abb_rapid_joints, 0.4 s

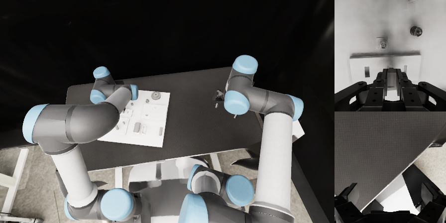R joints -205 -117 116 -89 -91 18, 323 -254 306, -2 0 -100, -68 -73 1, 85. L joints -187 -65 104 -122 -100 6, 557 274 52, -15 -16 -98, -21 -96 19, 12. Camera -118 43 1085, 51 -3 -86, -10 -99 -2
T_ROB_R: MoveAbsJ [-204.7,-117.3,116.5,-88.6,-90.6,18.0], vmax, fine, tool0;
T_ROB_R: g_MoveTo 84.9;
T_ROB_L: MoveAbsJ [-186.8,-64.9,104.4,-122.3,-100.2,6.5], vmax, fine, tool0;
T_ROB_L: g_MoveTo 11.9;

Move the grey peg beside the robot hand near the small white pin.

T_ROB_L: MoveAbsJ [-186.7,-64.2,104.2,-122.5,-100.1,6.6], vmax, fine, tool0;
T_ROB_L: g_MoveTo 0.3;
